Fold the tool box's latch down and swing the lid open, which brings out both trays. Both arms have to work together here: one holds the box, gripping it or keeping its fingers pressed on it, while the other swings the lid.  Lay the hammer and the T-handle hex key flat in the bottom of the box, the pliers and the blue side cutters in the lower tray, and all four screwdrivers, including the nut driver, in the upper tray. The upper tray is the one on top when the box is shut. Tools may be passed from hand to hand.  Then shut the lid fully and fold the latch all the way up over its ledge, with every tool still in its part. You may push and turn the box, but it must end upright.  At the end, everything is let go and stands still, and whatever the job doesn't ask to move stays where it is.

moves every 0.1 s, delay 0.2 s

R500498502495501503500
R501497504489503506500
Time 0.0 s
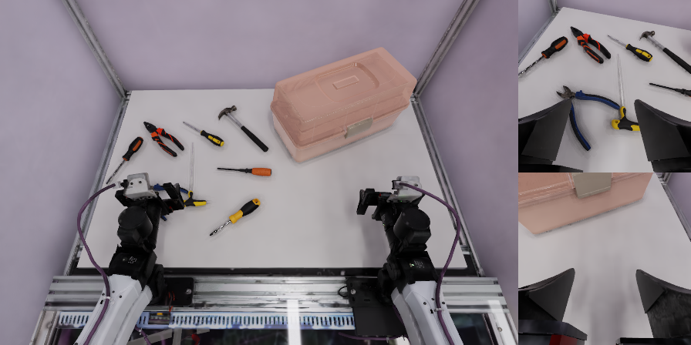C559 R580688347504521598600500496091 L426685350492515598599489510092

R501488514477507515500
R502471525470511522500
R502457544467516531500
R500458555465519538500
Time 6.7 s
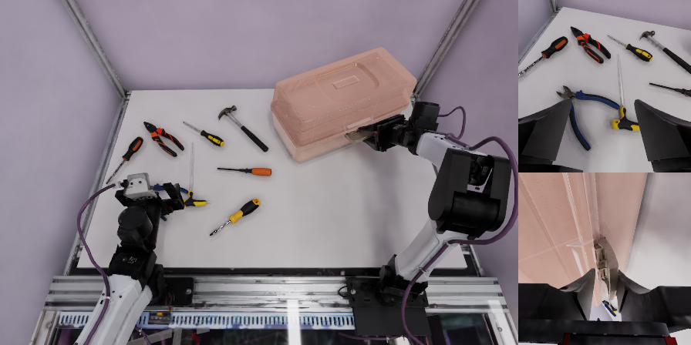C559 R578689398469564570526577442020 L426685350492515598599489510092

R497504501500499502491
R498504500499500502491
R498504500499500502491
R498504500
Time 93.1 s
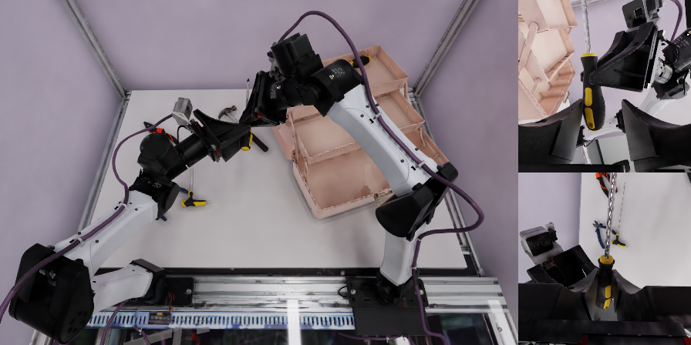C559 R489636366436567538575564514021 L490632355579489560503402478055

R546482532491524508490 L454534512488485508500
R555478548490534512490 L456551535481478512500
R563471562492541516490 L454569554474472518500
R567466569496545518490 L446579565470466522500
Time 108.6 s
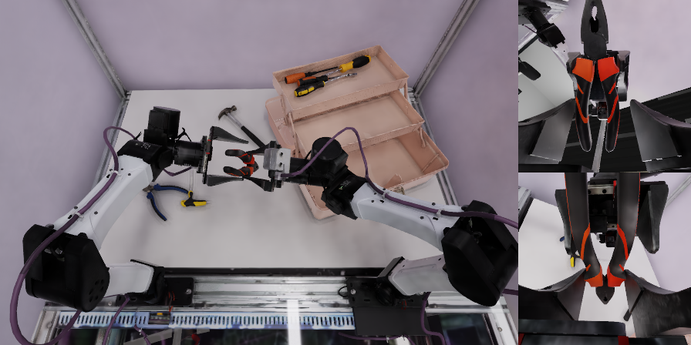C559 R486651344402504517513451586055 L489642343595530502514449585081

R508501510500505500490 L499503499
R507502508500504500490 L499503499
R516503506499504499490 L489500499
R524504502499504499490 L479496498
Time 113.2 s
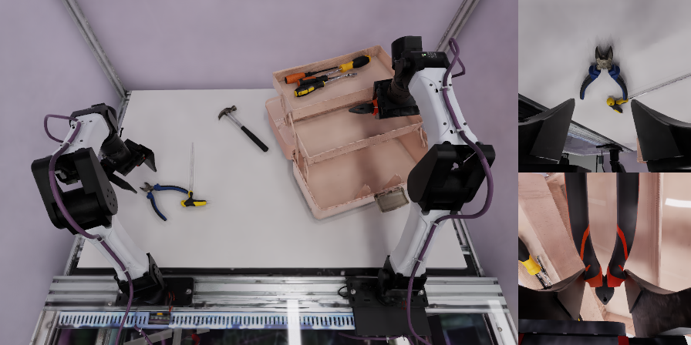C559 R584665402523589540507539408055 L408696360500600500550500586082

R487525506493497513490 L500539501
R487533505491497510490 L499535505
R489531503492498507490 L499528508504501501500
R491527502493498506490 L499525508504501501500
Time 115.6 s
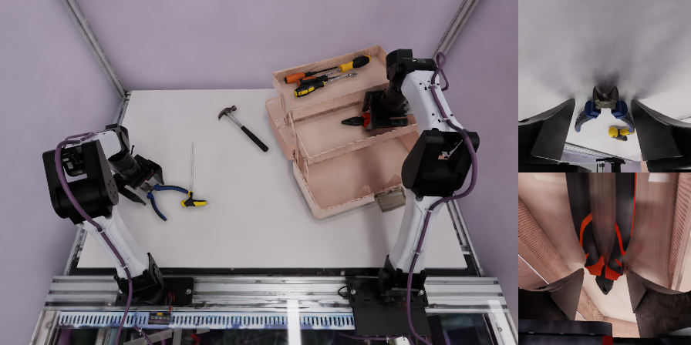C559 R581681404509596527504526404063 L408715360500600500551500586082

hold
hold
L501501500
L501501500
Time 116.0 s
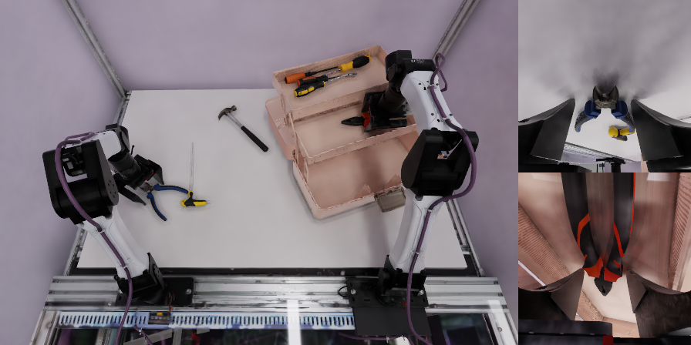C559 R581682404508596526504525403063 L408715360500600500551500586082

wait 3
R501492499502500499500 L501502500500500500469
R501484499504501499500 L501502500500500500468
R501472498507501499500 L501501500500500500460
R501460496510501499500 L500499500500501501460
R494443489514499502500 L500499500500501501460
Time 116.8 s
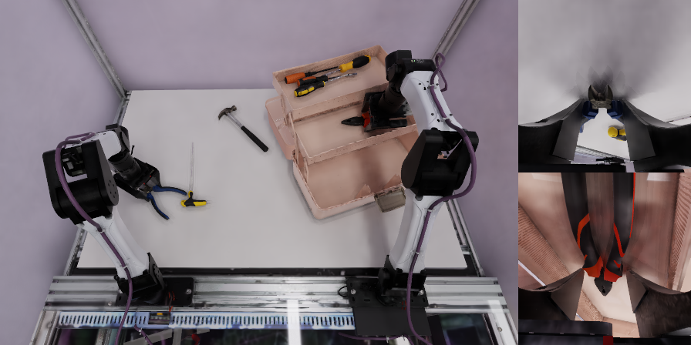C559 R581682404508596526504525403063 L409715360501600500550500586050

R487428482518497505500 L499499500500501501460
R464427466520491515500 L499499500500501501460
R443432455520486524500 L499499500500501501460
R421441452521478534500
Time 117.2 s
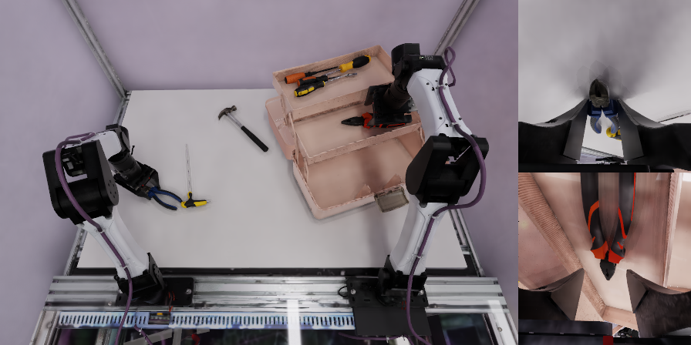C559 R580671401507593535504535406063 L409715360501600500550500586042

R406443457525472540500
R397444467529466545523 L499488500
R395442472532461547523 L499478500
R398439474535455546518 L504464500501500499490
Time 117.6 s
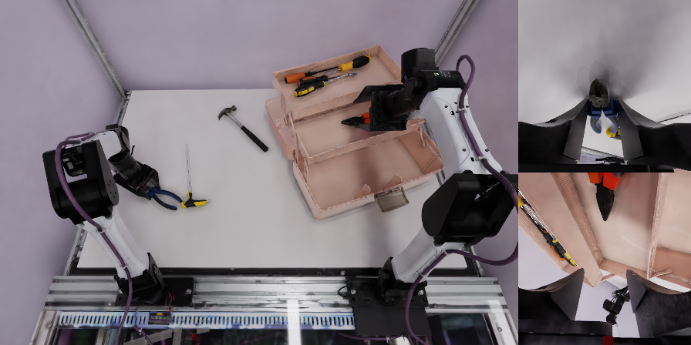C559 R558655385470581551507555417069 L409715360501600500550500586042

R401437471538451544500 L508450501504500498490
R408440458540447539500 L526433503513500492490
R415442445543444535500 L543423504521500488490
R426451432544444530500 L566416502529502481490
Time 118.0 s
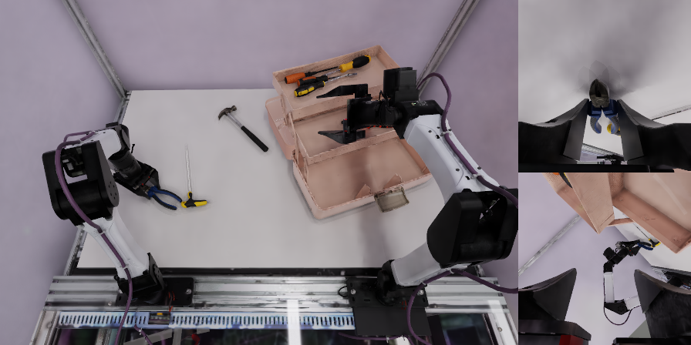C559 R530647380425546547508577437086 L410709359500600501551499586042

R437462424543444526500 L581419495532505476490
R453479426538451520500 L589423490534509473490
R466489431534457516500 L590423493537512472490
R480493445527468512500 L588420498541515472490
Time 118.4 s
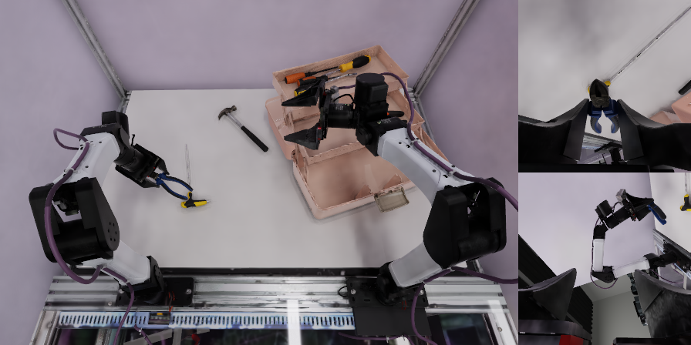C559 R507636363401511513507596473086 L430687357515595529554468577042

R488495457521476509500 L587416500544518472490
R496498471514484506500 L585411500545519470490
R499501481509490503500 L584407500546519468490
R501504488505494501500 L581402500544517463490
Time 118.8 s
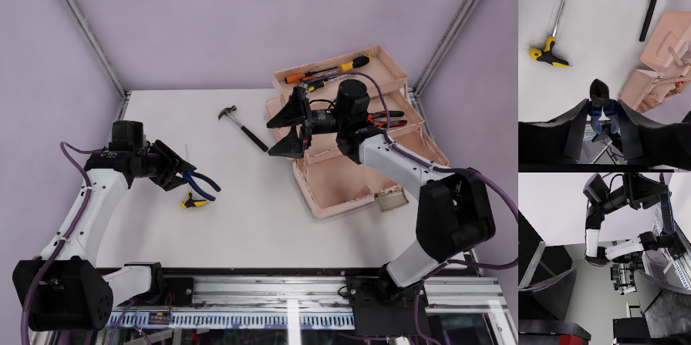C559 R501634351401501489502600494086 L455670353540573555555433549042

R500505491502495501500 L577398500542515459490
R500505491502496500500 L564404503533511456490
R500505492502496500500 L553409505526508455490
R500505493501497500500 L536421507519505460490
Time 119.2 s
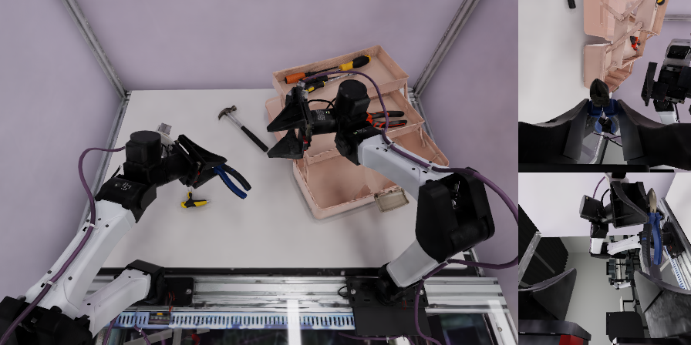C559 R501633350401500486500600498086 L478653350566539564537409517042

R500503495 L525432506514503466490
R500502497 L513443504512502475490
L505450501512501482490
L501457500512501487490
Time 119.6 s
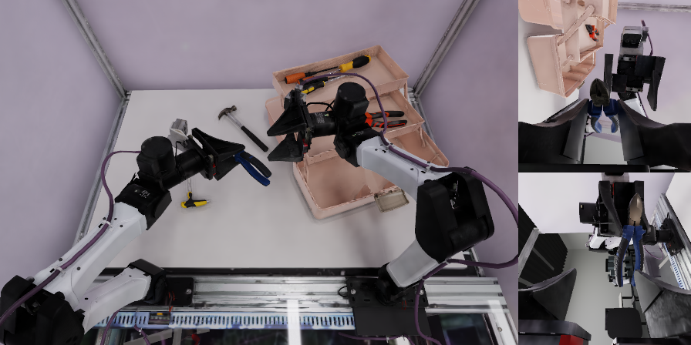C559 R501635348401500484501600497086 L487645352575517564513401512042

L500463499511501491490
L499468499510501493490
L499470499509501494490
L499472499509501494490
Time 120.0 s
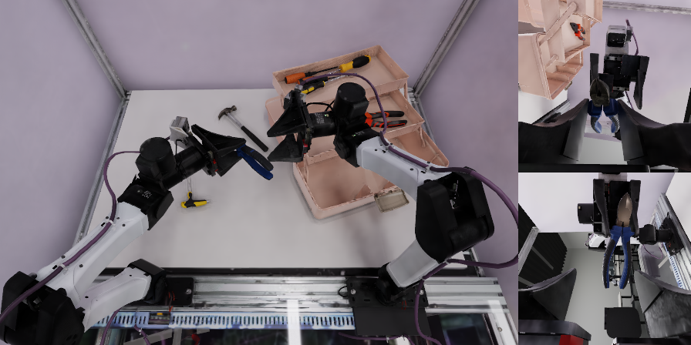C559 R501635348401500483500600498086 L488640353576509565505401509042

L500475499508501495490
L500478498507501496490
L500484498505500498490
L500488499504500499490
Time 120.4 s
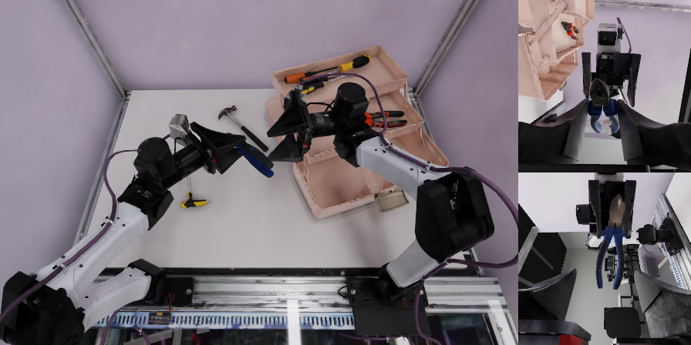C559 R501635348401500483500600498086 L488637352577504564501400505042

L500491499
L499494500
hold
hold
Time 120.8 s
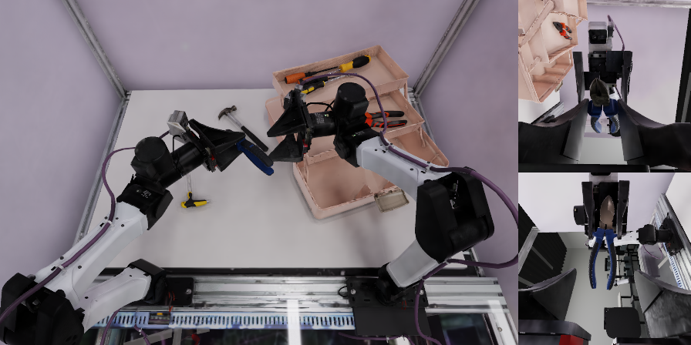C559 R501635348401500483500600498086 L488633352577500564499400501042

L500502501
L500503501
L500503501
L500503501
L500503501
L500503501
L500503501
L500503501
R494499499499500499500 L500503501
R488498498498500498500 L499503501
R479496497497500497500 L499503501
R472494499496501496500 L500502501
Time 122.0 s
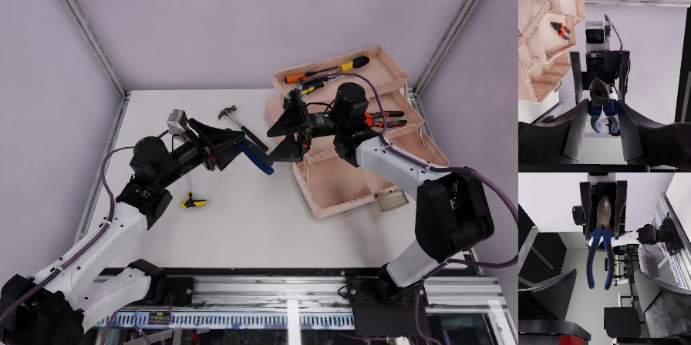C559 R500635347402500482501600498086 L488632352577499564499400500042

R471491502498502497500 L500503501
R472494504498503497500 L500502501
R476500507498503498500 L500502500
R479503509498503498500
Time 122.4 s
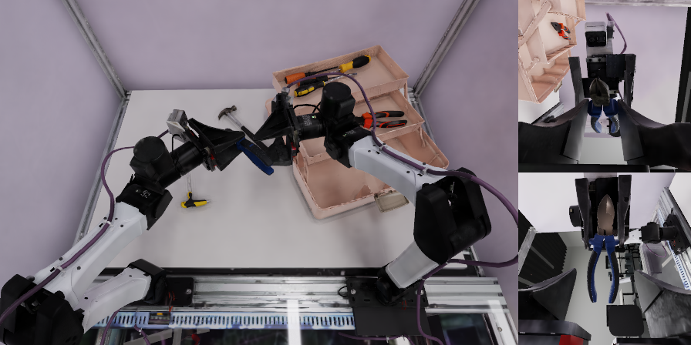C559 R492633344402502480503600497086 L488632352577500564499400500042

R486501509499503499500
R491498509500503499500
R495495508
R496495508
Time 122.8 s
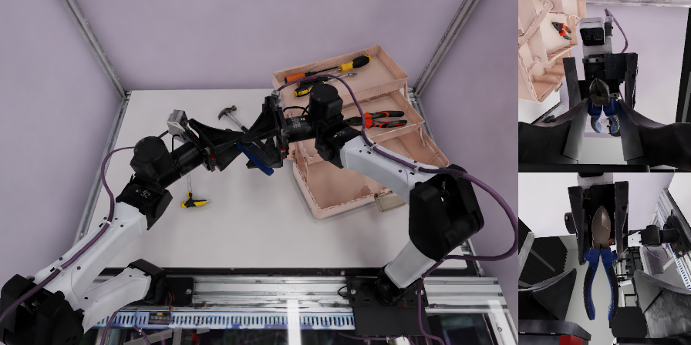C559 R488635344402504482505600494086 L488633352577500564500400501042

R497495507501501500460
R497495506500501500460
R498496505500501500460
R498500504500501500460
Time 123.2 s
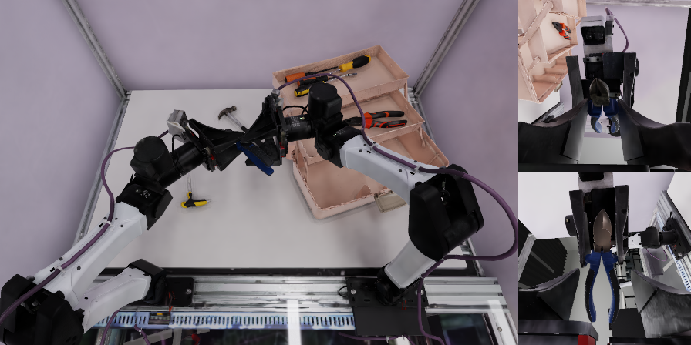C559 R487634345402504483505600495063 L488633352577500564500400501042

R499500503499501500460
R499500502500501500460
R499500502499501500460
R499500502
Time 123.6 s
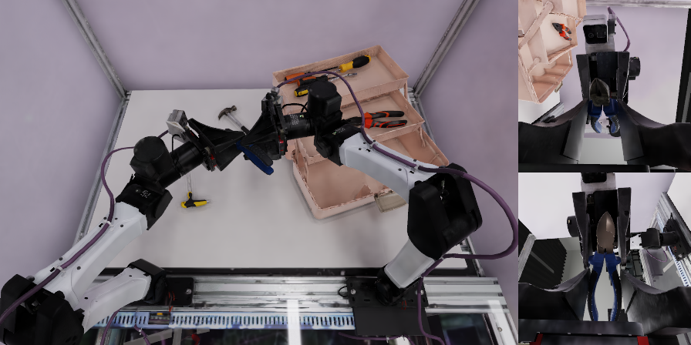C559 R487634345402504483505600495045 L488633352577500564500400501042

R500500502
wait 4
L500500500500500500533
L500500500500500500533
L500500500500500500532
R501498497
R503496494502497501490
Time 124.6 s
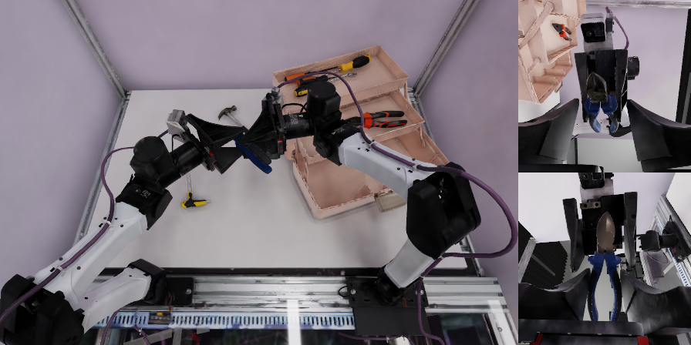C559 R486635347401505486506600493045 L488633352577500564500400501074

R503496494502497501490
R503496494502497501490
R512496496502497501490 L492501493
R522496498502498501490 L483501486
R528496503495505497490 L471503478499500503500
R531496509489512492490 L464512475497499506500
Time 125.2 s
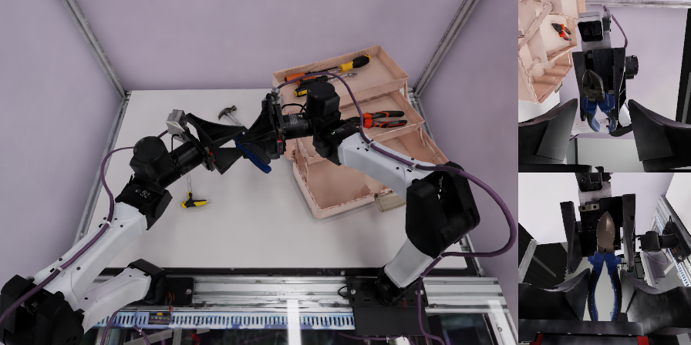C559 R487635347401505484506600493045 L487630351576498564498400498074

R530501516479524484490 L463524485496495518500
R526504521472533478490 L467539497494492529500
R529511528469542472490 L457552508492487543500
R534515534469547468490 L444551512495483553500
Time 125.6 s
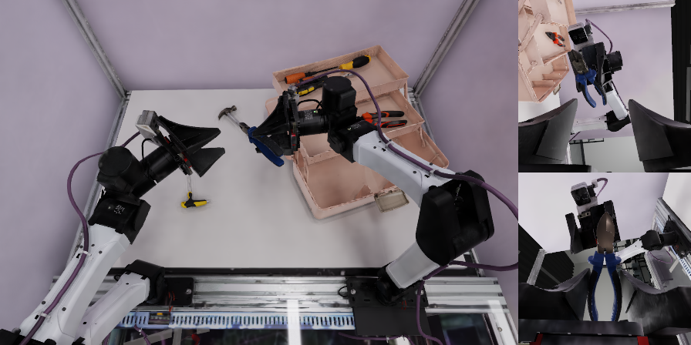C559 R495633351401512499512597478045 L474626345572497570506401490074

R546520539471550464490 L425556510495480560500
R557525540473551461490 L414563506492478564500
R570534540474551458490 L403565500487478565500
R579540539475551456490 L397562494484479565500
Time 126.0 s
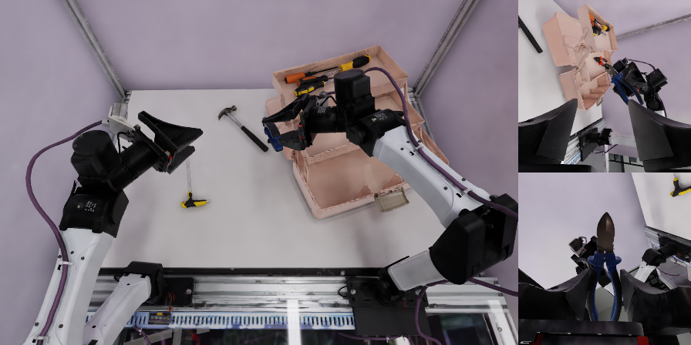C559 R504635361416544532523582447045 L456631351549523584552415494074

R587551542475548455490 L397553486480481562466
R591562545474547453490 L399548481477483558466
R591570544473542455490 L413540477476486548475
R589569540475537457490 L424531475477488540500
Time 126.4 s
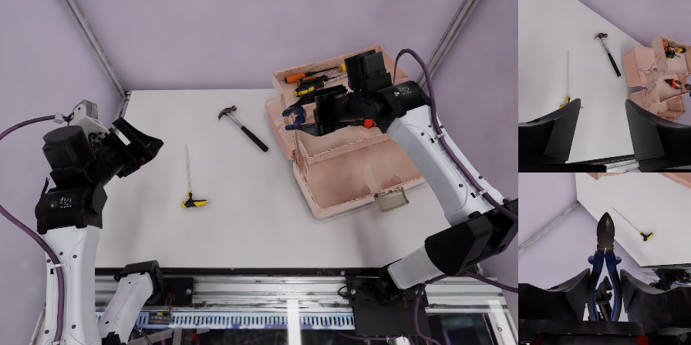C559 R522640372452572549522564426045 L430640351510544589586450514054

R577560531479529464490 L445524478480492529500
R568550524482523469490 L460518482483495522500
R552535513487517477490 L477514486488498513500
R540523507490512482490 L487511489491499508500
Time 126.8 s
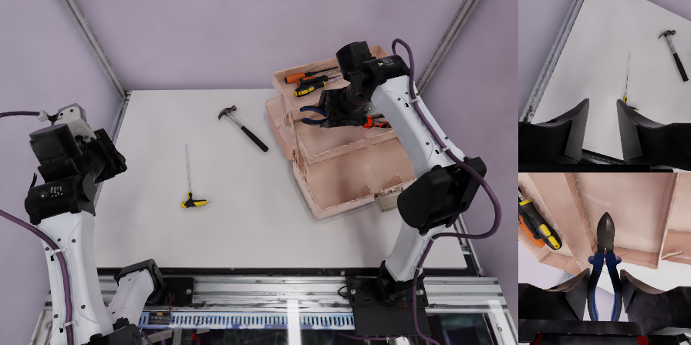C559 R544661388501593537512536408045 L407648347478557579594491533041

R528512499494508488490 L494510491492499504500
R520504496496505491490 L497510492493499502500
R516502494497504493490 L498510493494499500500
R515502494497503494490 L498510493494499500500
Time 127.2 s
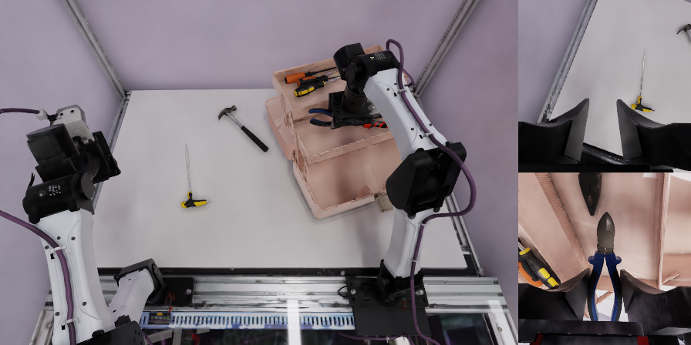C559 R551666391513594531508530405045 L405648346474558577594498533041

R514502495497503494490 L499509494495499499500
R513502495497502494490 L500508496496500500500
R512501495497502495490 L500505498
R509502497498502497490 L500502499
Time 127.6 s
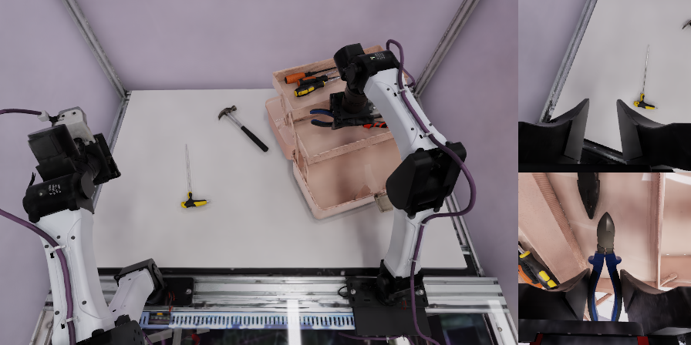C559 R552666390515594530508529405045 L405650345474561575594499534041

R505503498
R502504499
R499503500
R498503500
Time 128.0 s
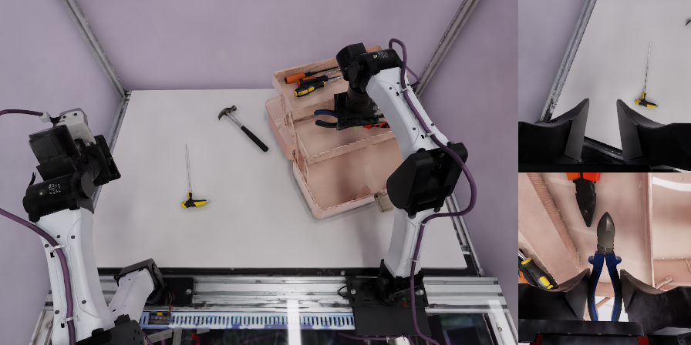C559 R555665390518594529507528404045 L404650344474562574594500534041

R498502500
R498501500
hold
hold
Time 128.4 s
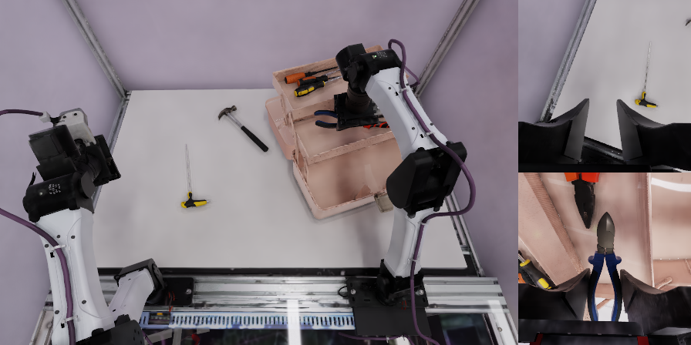C559 R555666390519594528506527404045 L404650344474562574594500534041

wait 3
R498508501498499499490
R498516502496498499490
R497525503494498498490
R497532503492498498490
R497531503492498498490
R498530502493498498490
R498524501494498498490
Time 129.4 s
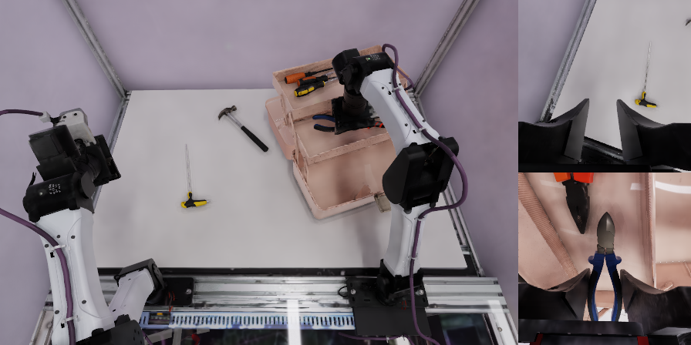C559 R555674391521596521507520402045 L404650344474562574594500534041

R498518500496498499490
R498515499496498499490
R499515498496498499490
R499512497496498499490
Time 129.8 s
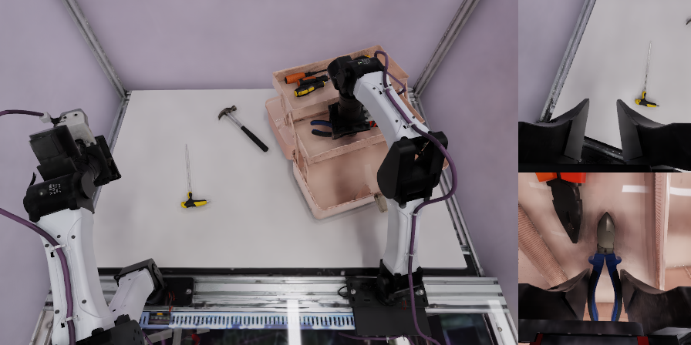C559 R554680392522596517507516402045 L404651344474562574594500534041

R499510497497498499490
R499511497496498499490
R499510497497498499490
R499510497497498499534
R499510497497498499534
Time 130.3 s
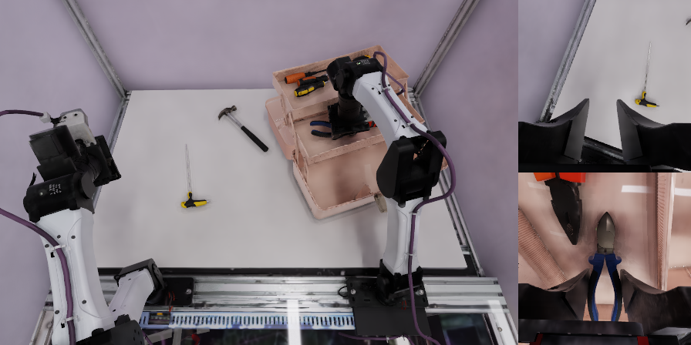C559 R554680392522596517507516401045 L404651344474562574594500534041

R499510497497498499532
R498508501499499500505
R498507503
R498507503
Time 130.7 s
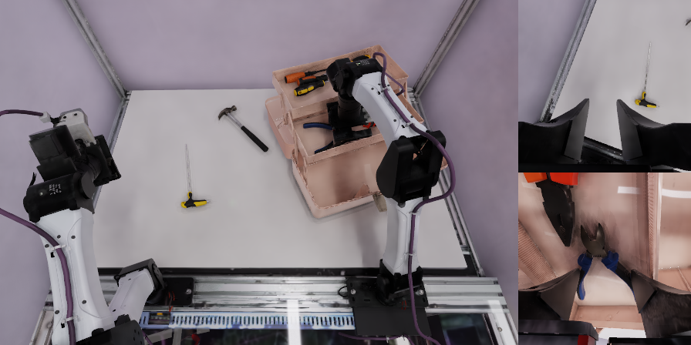C559 R555681390522596514509513401077 L404650345474562574594500534041

R498507503
R498507503
R498507503
R498507503
R498507503
R498507503
R498507503
R498507503
R498507503
R498507503
R498507503
R498507503
R498507503
R498507503
R498499502502500501500
R498492502504500501500
R498481501506500502500
R498471500509500503500
R496453496514498503500
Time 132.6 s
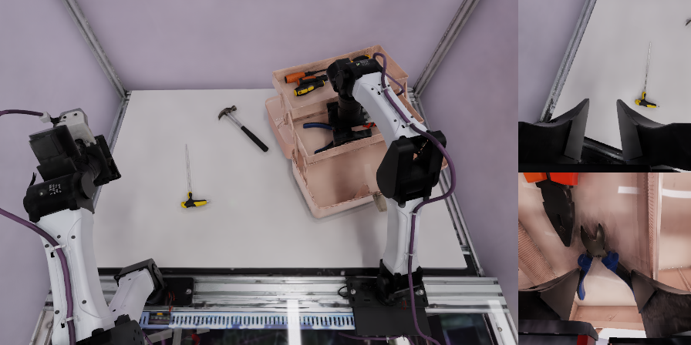C559 R555681390522596515509513401077 L404650345474562574594500534041

R493435493518496503500
R476417482524487501500
R461407471527478497500
R442415461526467495500
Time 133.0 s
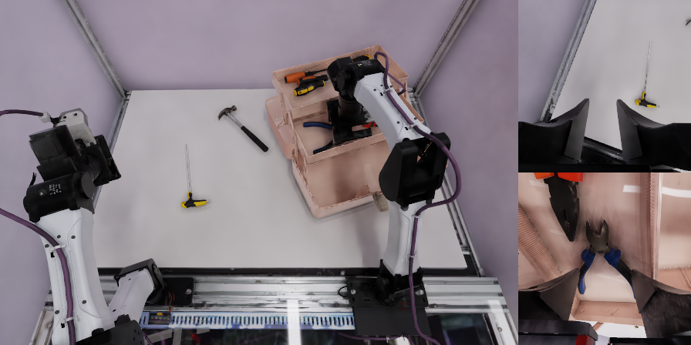C559 R552674391520595524511523403077 L404650345474562574594500534041

R431427458524461493500
R425454464519458493500
R422474471516457493500
R420493478512458494500
